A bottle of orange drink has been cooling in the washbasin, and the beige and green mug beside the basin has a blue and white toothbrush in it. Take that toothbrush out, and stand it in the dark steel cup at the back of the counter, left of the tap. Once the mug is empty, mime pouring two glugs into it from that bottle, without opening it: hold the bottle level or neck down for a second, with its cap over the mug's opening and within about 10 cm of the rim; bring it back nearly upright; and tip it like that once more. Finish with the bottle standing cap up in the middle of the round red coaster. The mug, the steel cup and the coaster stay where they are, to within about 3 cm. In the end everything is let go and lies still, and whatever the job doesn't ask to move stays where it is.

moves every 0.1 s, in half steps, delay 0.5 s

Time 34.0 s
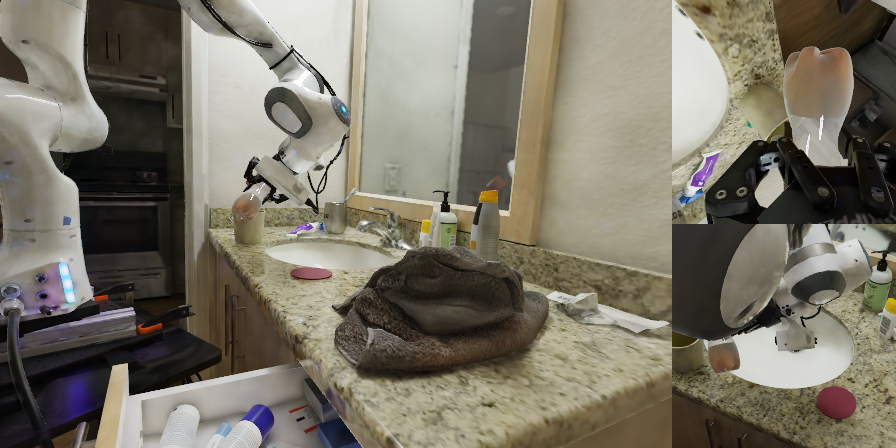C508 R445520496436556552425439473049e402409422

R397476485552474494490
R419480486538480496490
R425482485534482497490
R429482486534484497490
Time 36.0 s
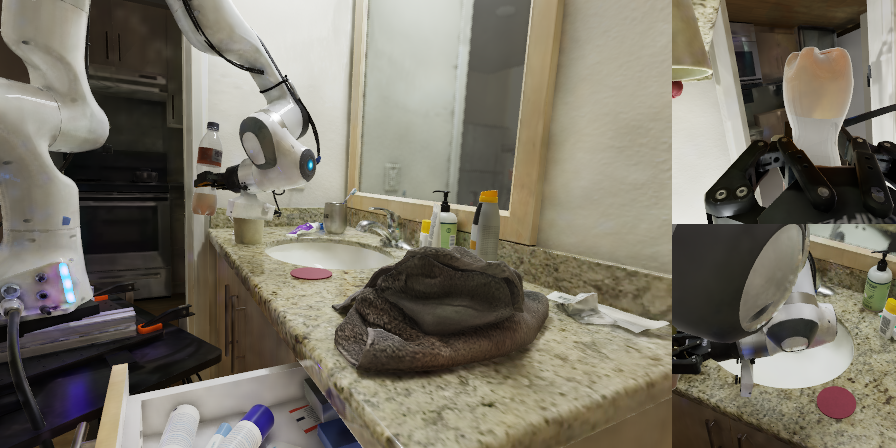C508 R413513498417518554444486418049e404410421

R482492487
R490494489
R495496495
hold
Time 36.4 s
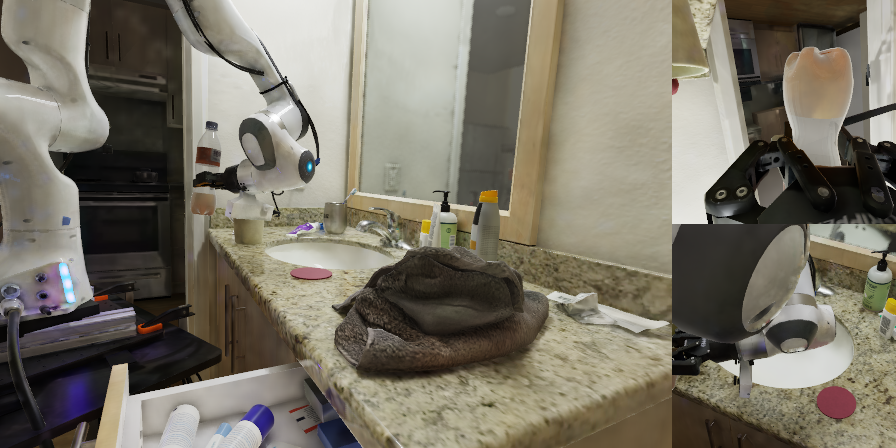C508 R412513498417516553445487418049e404410421

hold
hold
hold
hold
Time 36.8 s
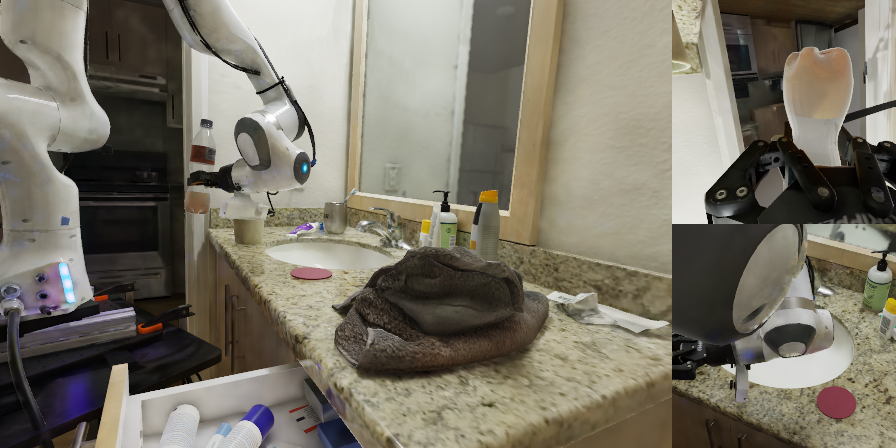C508 R409512496416515553445488417049e403409421

hold
hold
R502502502485502510490
R502502502471506521490
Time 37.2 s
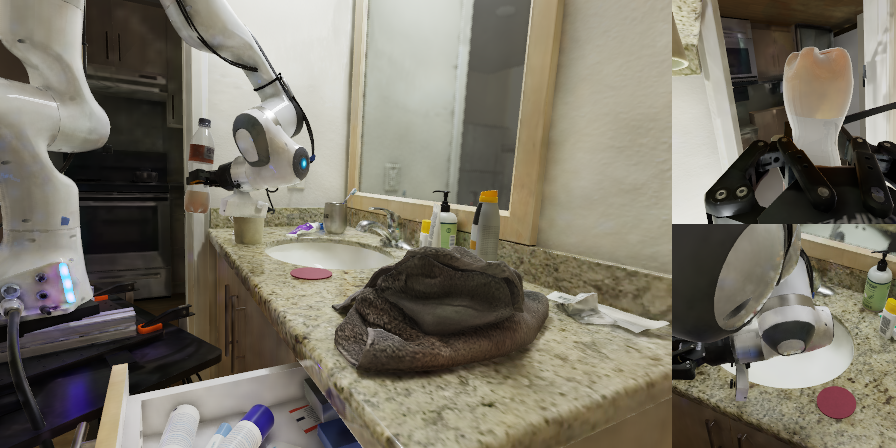C508 R409512496417517552446488417049e401408422

R502502502443510537490
R502502502423514550490
R502502502402520563490
R502502502389522571490
R502500502382524577490
R502500500379524579490
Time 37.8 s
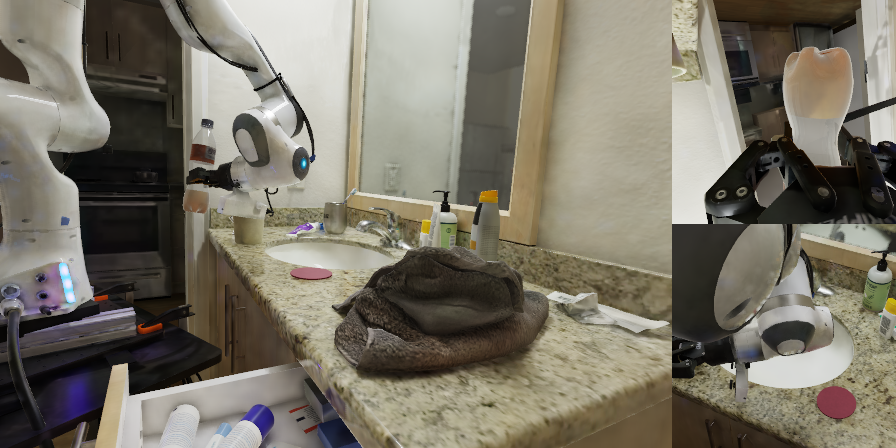C508 R409512496417517553445479419049e401408422

R500500500384522574490
R500500500389520569490
R500500500408516559490
R500500500422512548490
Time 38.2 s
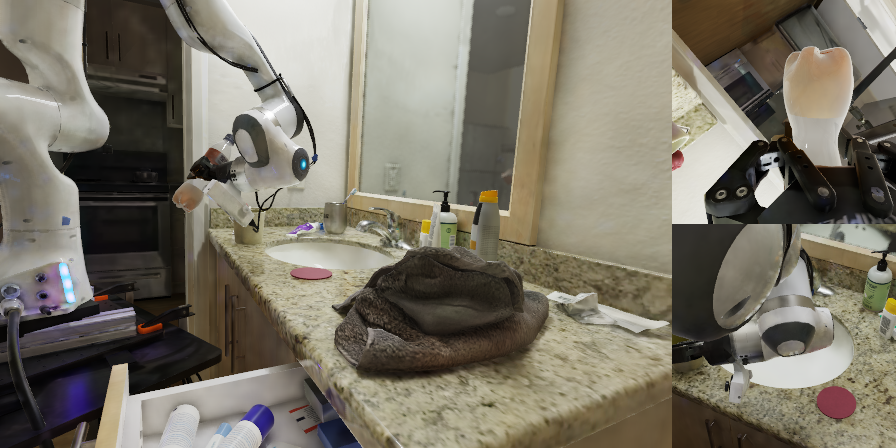C508 R409512496417516553452430446049e401408422

R500498500450508530490
R502498500470504517490
R502498500483502509490
R502498500489502506490
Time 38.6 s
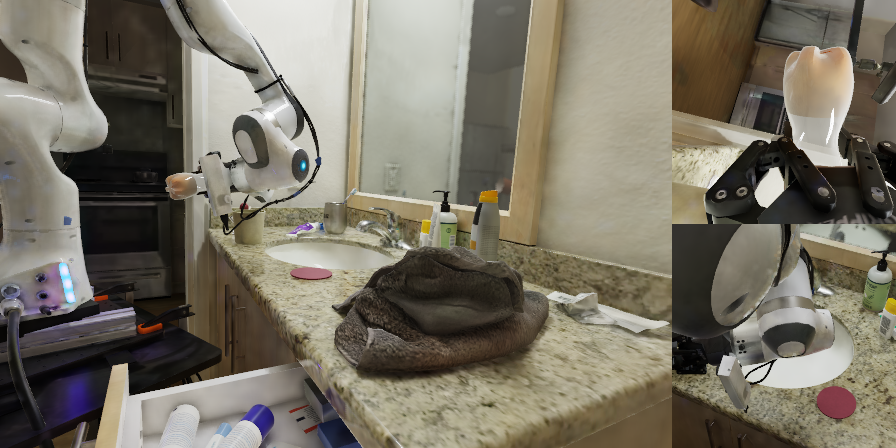C508 R409512496417515553481402499049e401408423

R502498500490500503490
R502498500492500503490
R502498500494500501490
hold
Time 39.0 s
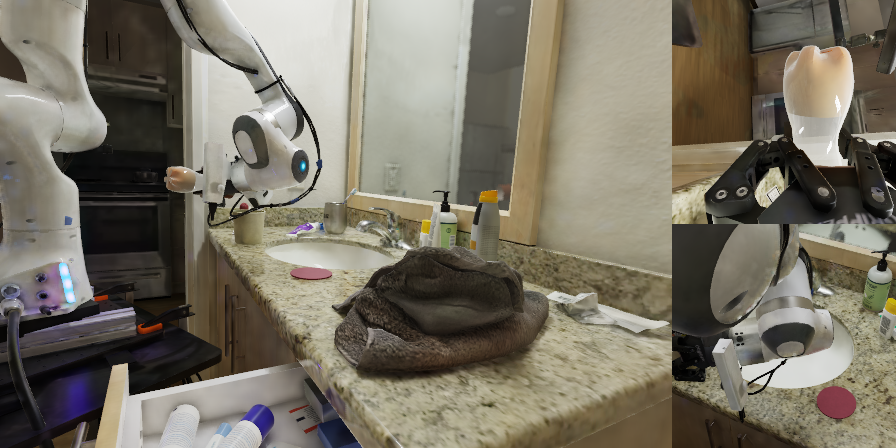C508 R409512496417515553497403523049e401408423

hold
hold
hold
hold
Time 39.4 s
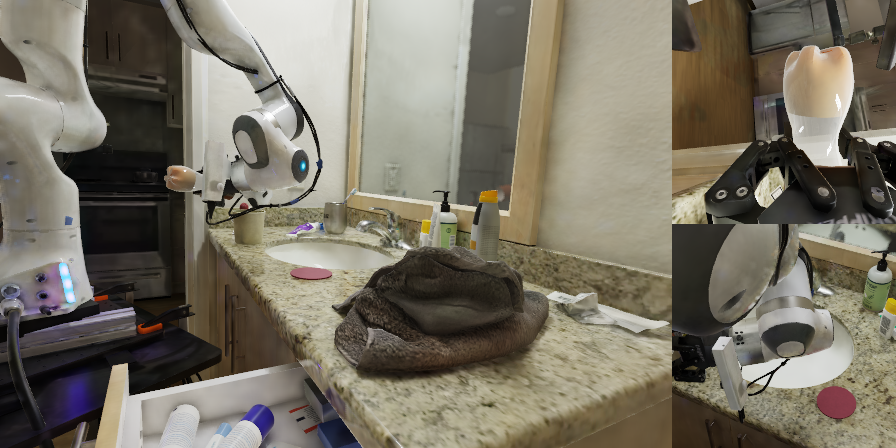C508 R409512496417515553499403526049e401408423

hold
hold
R500500500515496492490
R500500500532494481490
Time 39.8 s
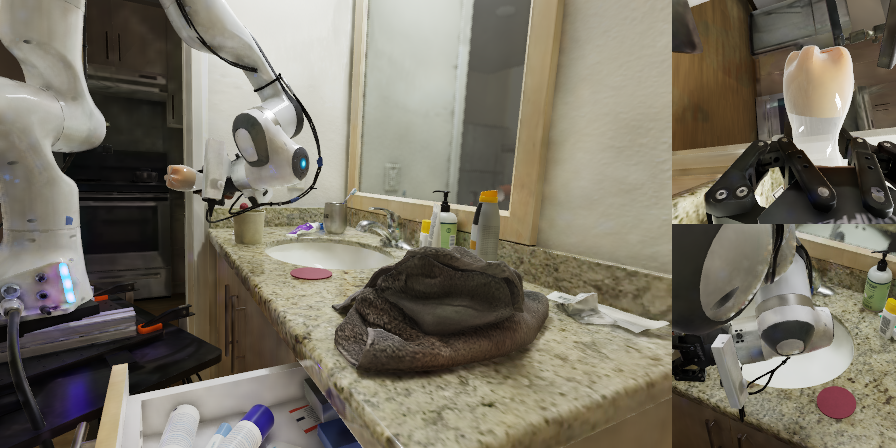C508 R409512496417516553498404527049e400408424

R500500500557488465490
R500502500578484452490
R500502500600480438490
R500502500613478430490
R500502500622476425490
R500502500626474422490
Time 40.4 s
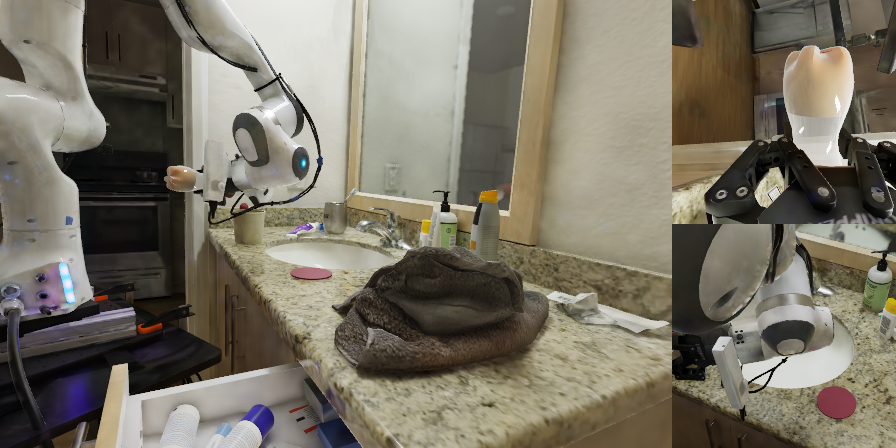C508 R409511496417516553493402520049e400408424

R500502500618476425490
R500502500613476430490
R500502500593480443490
R500500500578484452490
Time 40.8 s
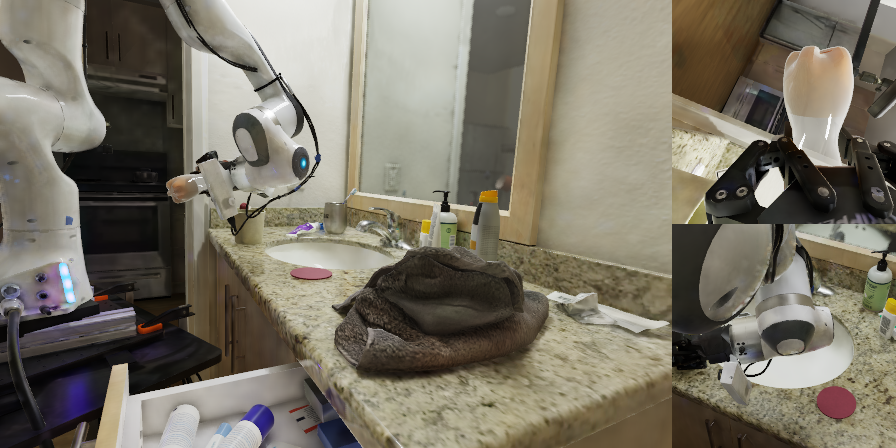C508 R409512496417517553465411473049e400408424

R500502500552488470490
R500502500532492481490
R500502500502498500490
R500502500482502513490
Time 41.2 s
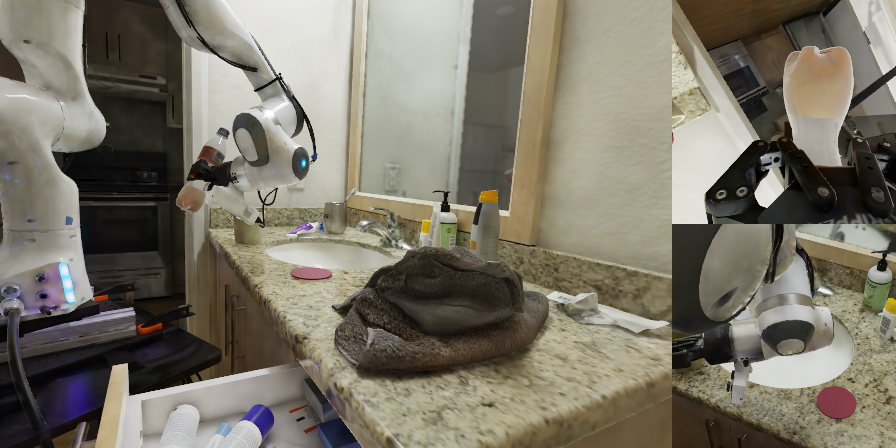C508 R409512496417517553445457428049e400408424

R500502500452508532490
R500502500430512547490
R502502500408516561490
R502502500395520569490
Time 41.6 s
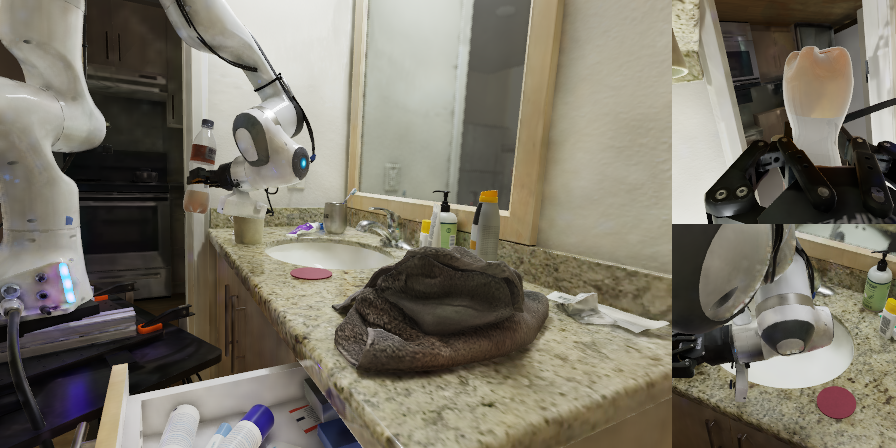C508 R409512496417517553445483419049e400408424

R502502500386522574490
R502502500382522577490
R502502502389522571490
R500500502395520567490
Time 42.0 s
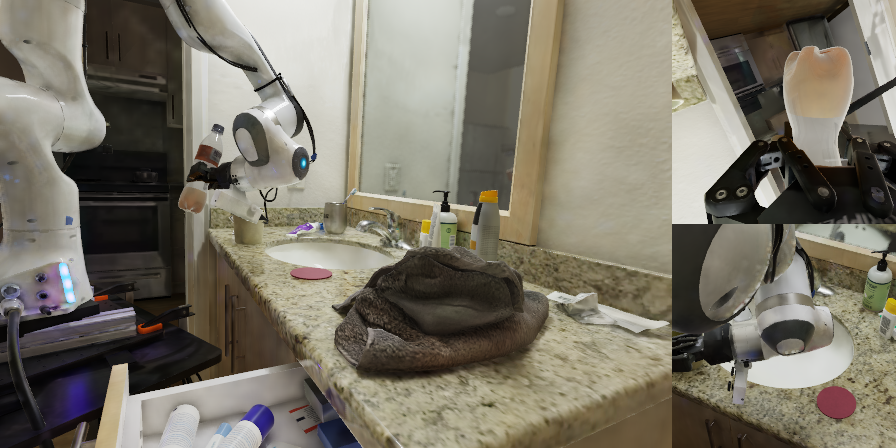C508 R409512496417517553446455429049e400408424

R500500502413518556490
R500500502430514545490
R502500502456508529490
R500500502476504516490
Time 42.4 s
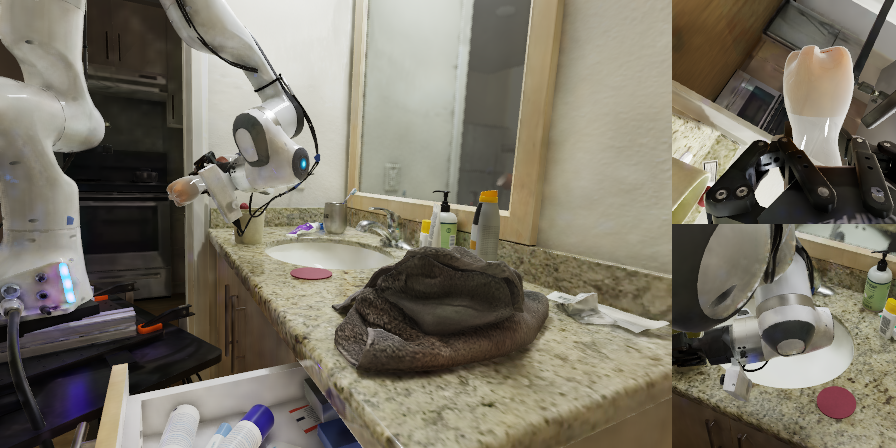C508 R409512496416516552467409475049e400408424

R500500502489502508490
R500500502494502503490
hold
hold
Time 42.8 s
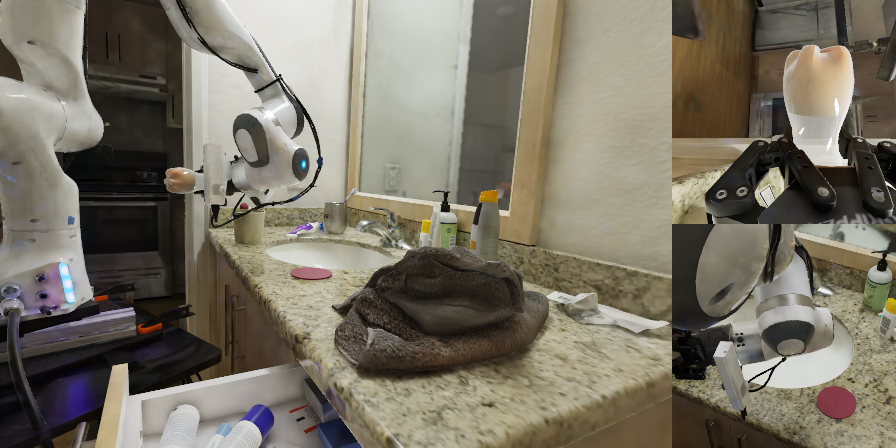C508 R409512496416516552493402519049e400408425

hold
hold
hold
hold
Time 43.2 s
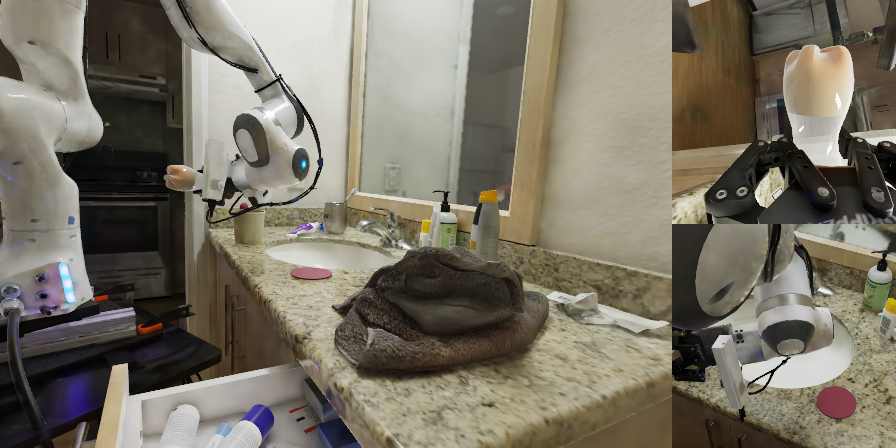C508 R409512496416516552498404526049e400408425

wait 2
R500502498517496489490
R500502498533494479490
R500502498563488460490
R500502498585482447490
R500502498607478433490
R500502500620476425490
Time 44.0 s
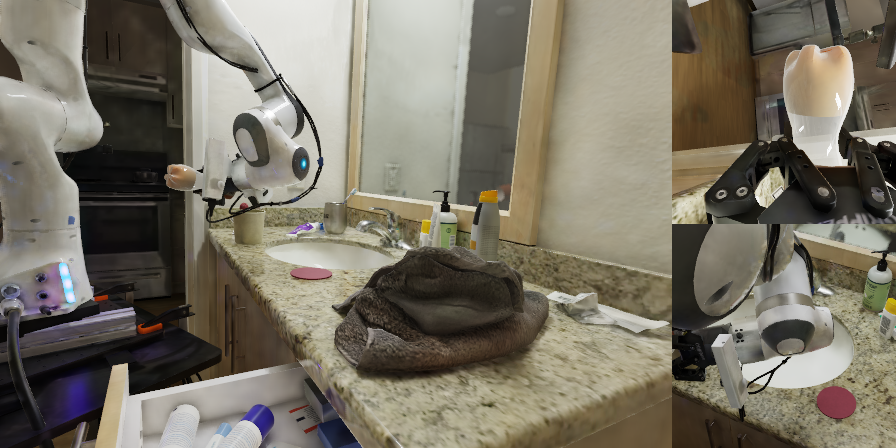C508 R409511496416516553498404527049e400408425

R500502500627474420490
R500502500629474420490
R500502500620476425490
R500502500611476431490
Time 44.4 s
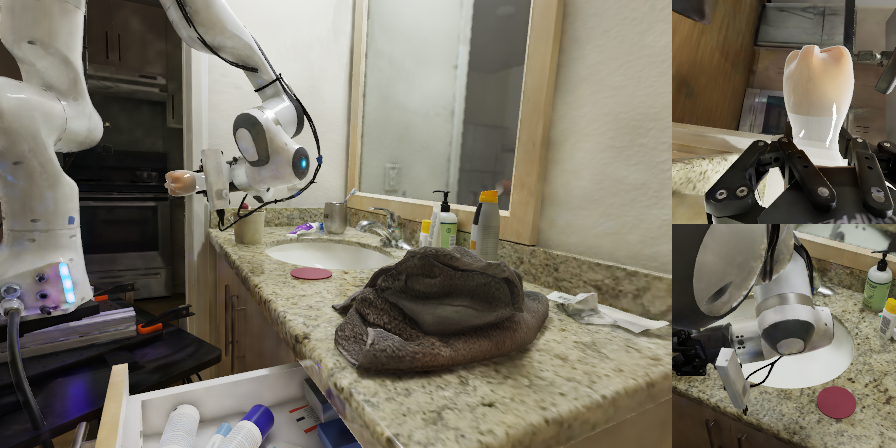C508 R409512496417516553479402497049e400408425

R509502493578488452490
R518502487546496471490
R544504471526510482490
R566506458516522487490
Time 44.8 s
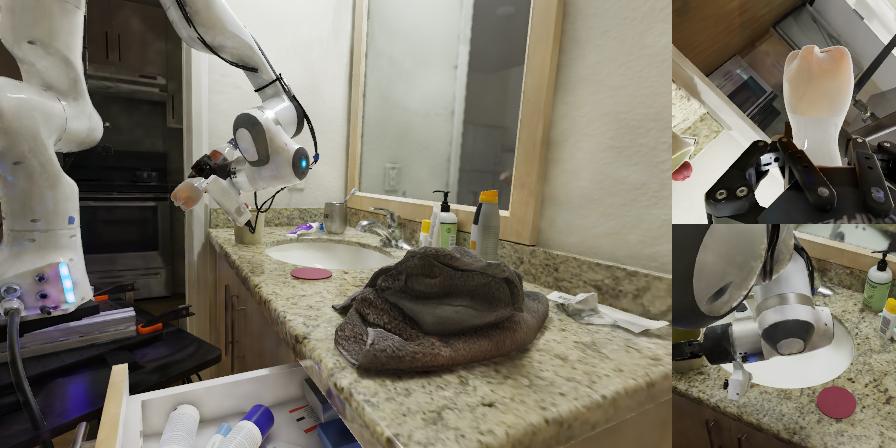C508 R409512496417517553450436442049e400408425

R566506458511522490490
R572506455509526491490
R574506454509528491490
R580508451508530489490
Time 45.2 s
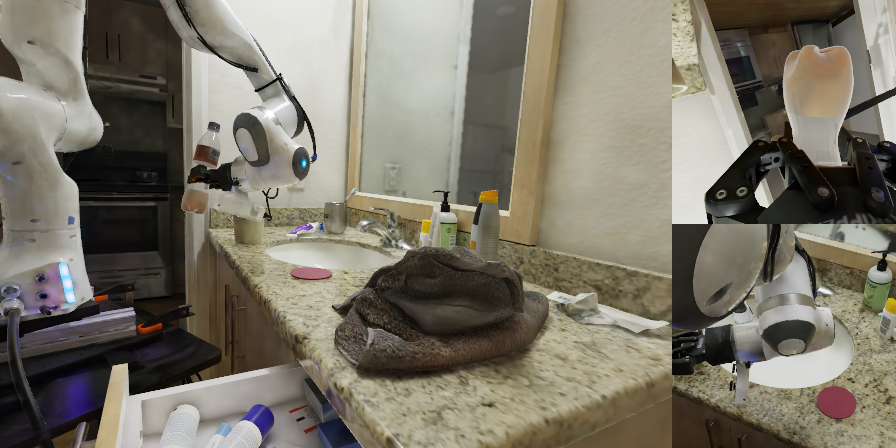C508 R410512496418517554443473422049e400408424

R559508463507522491490
R563510462506522489490
R567512461506524489490
R580514455506528489490
